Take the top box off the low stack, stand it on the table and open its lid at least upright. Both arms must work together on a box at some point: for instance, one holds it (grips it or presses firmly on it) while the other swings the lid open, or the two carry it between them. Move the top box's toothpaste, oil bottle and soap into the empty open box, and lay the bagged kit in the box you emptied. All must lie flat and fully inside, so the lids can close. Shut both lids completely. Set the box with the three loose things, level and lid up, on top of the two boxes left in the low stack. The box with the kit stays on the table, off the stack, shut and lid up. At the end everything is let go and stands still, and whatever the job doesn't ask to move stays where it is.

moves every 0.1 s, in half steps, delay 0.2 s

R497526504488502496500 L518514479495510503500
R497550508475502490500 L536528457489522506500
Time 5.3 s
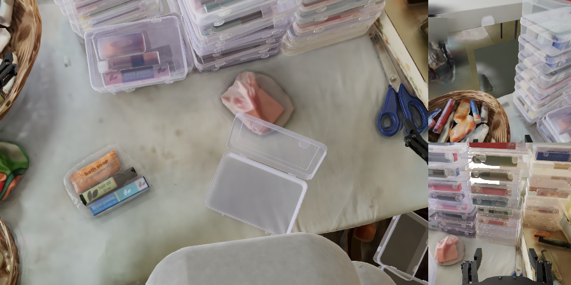C579 R575732308458526587590498544070e592687176 L409732330508558581599501489071e431724205

R492540509479500490500 L531528459489520506500
R490538509481500491495 L530528456491520507491
R492552509475500490495 L537532449488524508491
R490540511481498493500 L530528456488520508495
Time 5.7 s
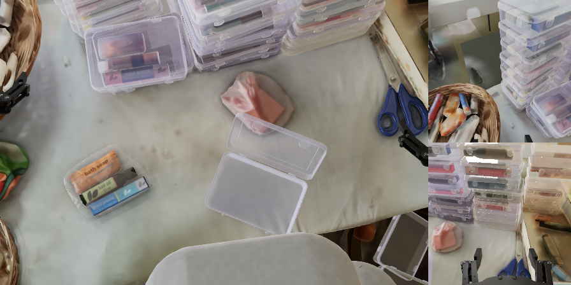C579 R575741309462541583591499542070e595688178 L415737323516563576597504477069e427721199

R492538511481500491500 L526530456489520506500
R494550511476502488500 L529536448488524508500
R490538511483500491500 L520532455489518506500
R490538512483498493494 L518534454489520506500
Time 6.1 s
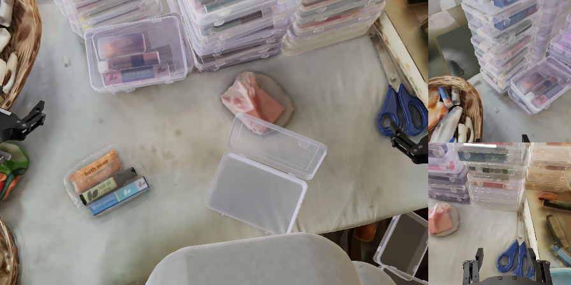C579 R575752310467558574591500540066e599691183 L421743313524569568592506462063e423716191

R494554509475500490494 L519538446488524508500
R496540513481500491500 L512536451489518506500
R492538513481500491500 L518536452489520506500
R494550511475502490500 L525540449488524508500
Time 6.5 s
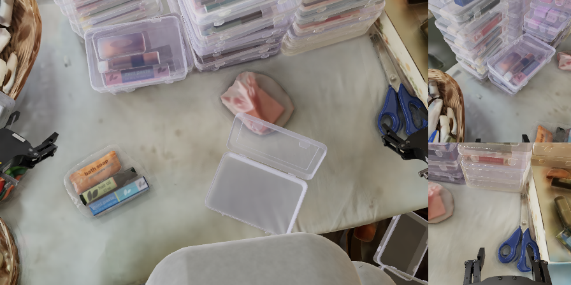C579 R574762311472571564592501540061e604697191 L425749304530575559585507448063e419710185

R492538513481500493500 L521536457489520506500
R490524509483500493494 L529534460489520506500e471470491
R490524498479502490494 L537538458488524508500e464466496
R488516500485500493500 L535532463489520506500
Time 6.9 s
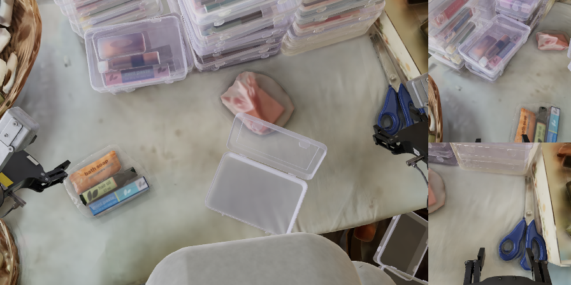C579 R573771312477583552592501539060e606703200 L430756295535580549576506435063e415706182

R485510495488500496500 L538532468489520506500
R484510485487502494500 L546534465488524508500
R482506487488502496500e503510521 L541528470491522507500
R470492475485500495500e517500529 L541528470491522507500
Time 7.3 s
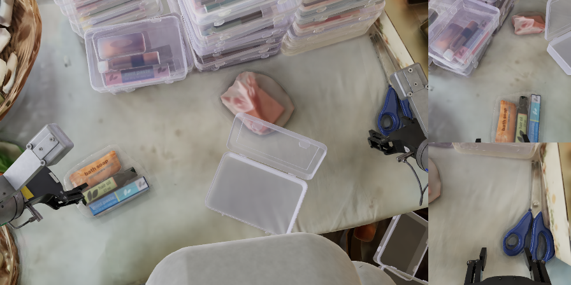C579 R571775310483590541593500538055e607707207 L437763288537586536565504424063e410701182

R465486454477500490500 L546534465489524506500
R464484462483498491500 L541528470489520504500e471486526
R470484450478498486500e561464573 L518512487495510503500e477486516
R463480441476498486500e542480576
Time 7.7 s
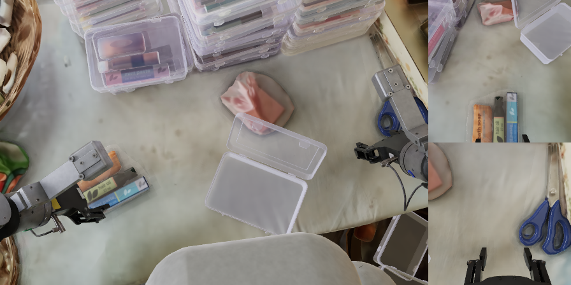C579 R565774303487594530594502535055e610707213 L447770281538589524552501415063e406699185

R466480448478498488500e524492565
R460478447474498488500e520494584
R456474450474498488500
R470480473483498491500
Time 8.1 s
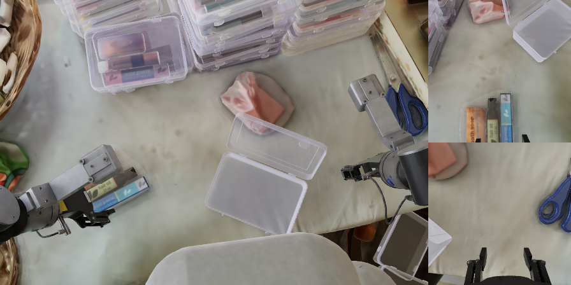C579 R559772292494599514594501534055e618702227 L448771280537590522550501413063e404698187

R496482497492496487500e532418637
R485480506493498491500e507430627
R479476531499498494500
R477476551505498497500
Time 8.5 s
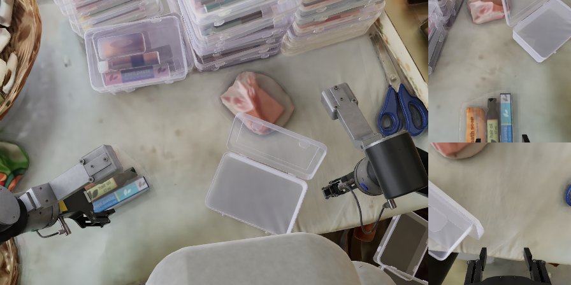C579 R551769284498600499594502533055e624692252 L448771280537590522550501413063e403697187

R477480543 Le491492505
R482484534 Le491492505
R485488528
R488492524
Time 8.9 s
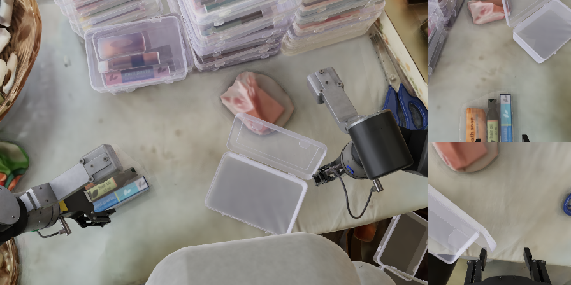C579 R547765290500600499594500534055e622685267 L448771280537590522550501413063e403697187

R490492521
R491494517
R493494515
R494496513e494480523
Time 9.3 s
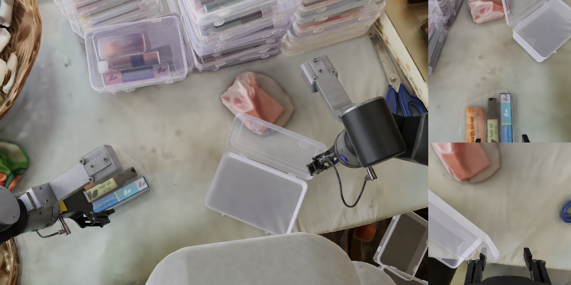C579 R545763294500600499594500535055e620683272 L448771280537590522549501413063e403697188

R494496513e494478525
R495494515
R496496512
R497498504
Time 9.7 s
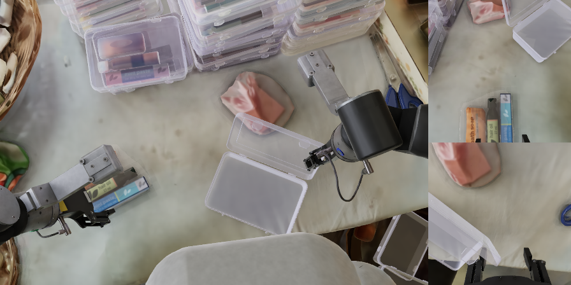C579 R543763296501600499594500534055e619681275 L448771280537590522550501413063e403696188

hold
hold
L526502516
L552506531
L559504536
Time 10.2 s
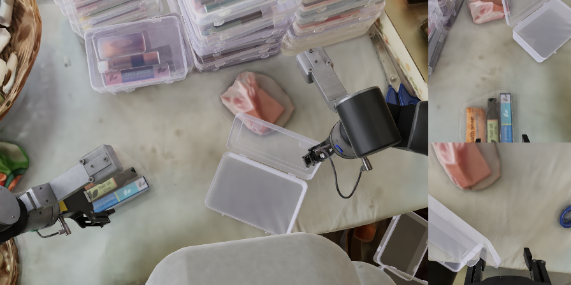C579 R543762296500600500594500534055e619680276 L448771280537590522550501413063e403697189

Re500480512 L553506535
Re500474514 L551510535
R503498507 L535532522
L517554509
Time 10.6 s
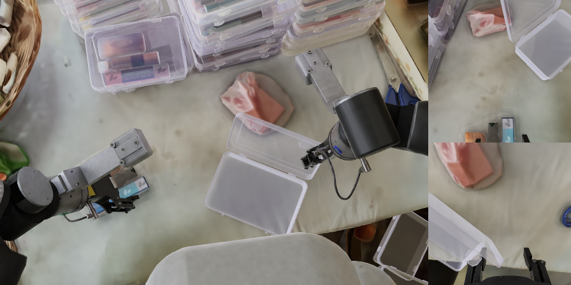C579 R543762296500600499594500534055e618679277 L459773287537590522550501413063e405705196

L504556501
R503502496 L502546498
Re500474514 L500526500
Re497472516 L500512500
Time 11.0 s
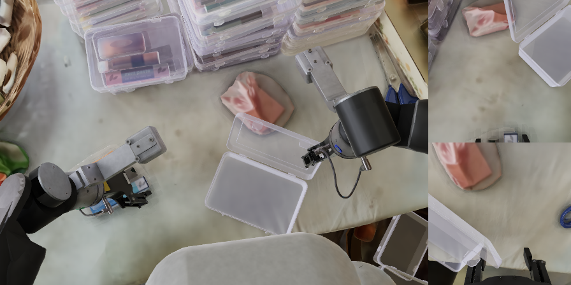C579 R543762296501600500594500535055e618678278 L462782289537590522549501413063e409709199

R501498504 L502504500500500500460
L502502500500500500460
L502502500500500500460
L500502500500500500460
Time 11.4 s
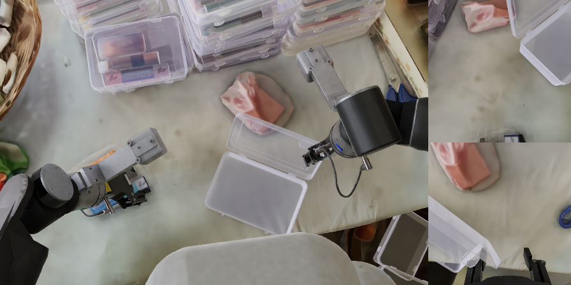C579 R543762297501600500594499534055e618675279 L462784289537590522550500413048e410710199

L500502500500500500460
L500502500500500500460
L500486502
L499470504
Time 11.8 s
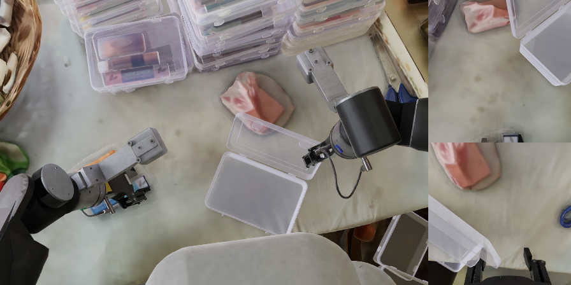C579 R543762296501600500594500534055e618675279 L462784289537590522550501413045e410710199

L490470535
L482482562
Re496484510 L484492548502498500460
Re496480512 L488498547502500500460
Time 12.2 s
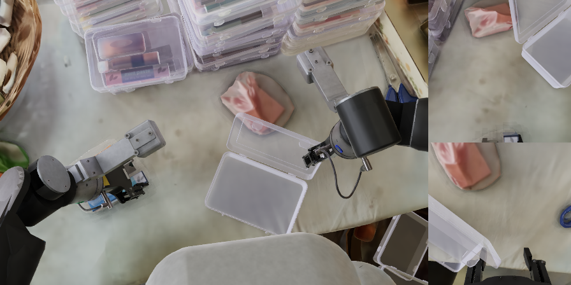C579 R543762296501600500594500534055e618674280 L461780292537590521549500413042e409710202

R501496504 L485504554500500498460
L487512544502500500460
L495524519
L504520503
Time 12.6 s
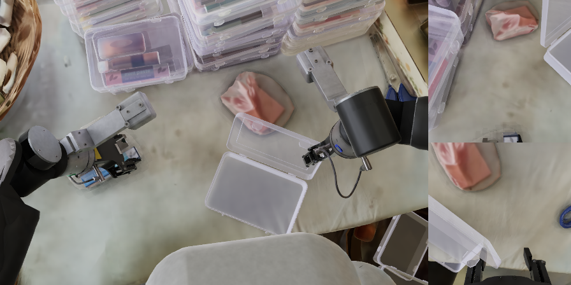C579 R543762297500600500594500534055e618672281 L458781302537590522550501413042e410712209

L502508500
R491500478e494486511 L502502500500500500519e491494505
R483498457e489490514 L500502500500500500519e491492505
R480500450502502500500 L494476497498500500516
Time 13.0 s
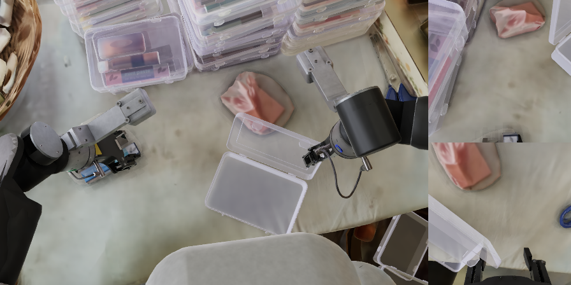C579 R543762296500600500594500534055e618672281 L458784304537590522550501413043e410713211

R479504454502508500500 L494448499
R485512459502516500493 L476436512508500491482
R487516469504522499493 L459442517513500484481
R490516474504522499500 L450456510511496486488
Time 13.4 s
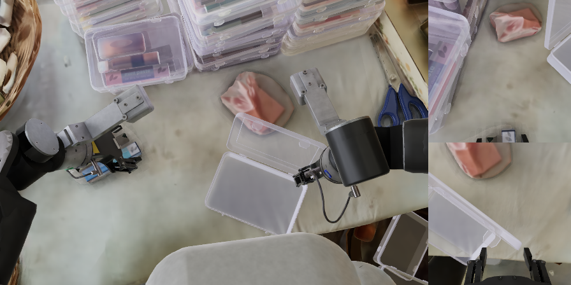C579 R539762288500600502596499528054e615673283 L457778304539589522550500413056e408711211

R488516474504520501494 L451462516509496483487
R490518474504524501495e481514515 L449462524511498482489e477476494
R490518474504522499500e477512518 L444464529511496484493e476474500
R491516480506520499495 L447466536511496484500
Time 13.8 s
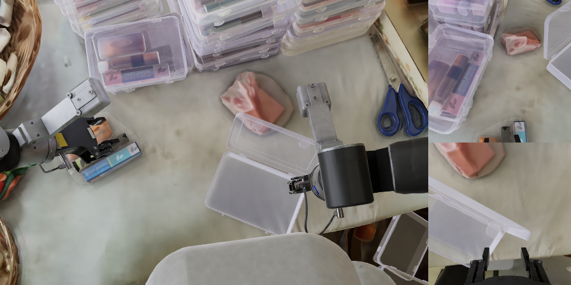C579 R537765284501600506599498513047e613676285 L451769307549582529550500414037e405708207

R488516478506522501495 L452462545513498482500
R490518472504522499500 L456462547513498482500
R488518472504524499494 L463466553512496480500
R488520474504524501495 L470468558514496478500e493496539
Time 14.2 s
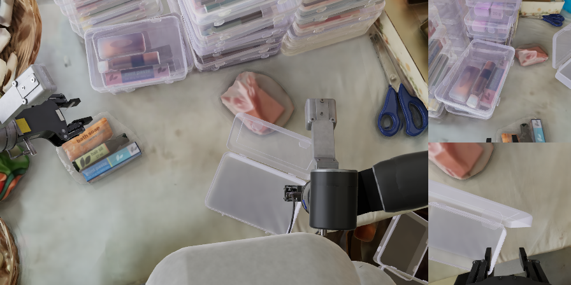C579 R534769280502599511600498493041e608681288 L440760315561570537552501414031e402705210

R491516482504520499500 L477472553513496482500e489490539
R494514487504516499494e461500526 L487488542508498489500
R495510493504512499494 L502492537506500491500
R497508495504510499500 L511494532506500491500
